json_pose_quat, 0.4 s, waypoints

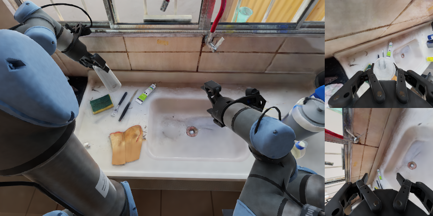R 417 -135 326, 76 23 -60, -52 -33 -79, 88. L 590 285 283, 10 -48 -87, -39 -83 41, 58. Camera 44 16 846, 53 1 -85, 2 -100 0
{"right": {"position": [0.417, -0.135, 0.326], "rotation": [0.336, -0.762, 0.470, -0.293], "gripper": 0.088}, "left": {"position": [0.590, 0.285, 0.283], "rotation": [0.232, 0.950, -0.182, 0.099], "gripper": 0.058}}

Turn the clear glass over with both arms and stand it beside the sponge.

{"right": {"position": [0.395, -0.207, 0.321], "rotation": [0.147, -0.754, 0.562, -0.308]}, "left": {"position": [0.620, 0.320, 0.253], "rotation": [0.059, 0.967, -0.190, 0.162], "gripper": 0.018}}
